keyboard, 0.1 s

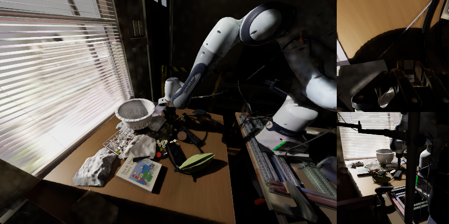R 23 580 602, 0 100 0, 77 0 -64, 31. Camera 601, 1 63 78, 100 -1 0

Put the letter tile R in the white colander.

-
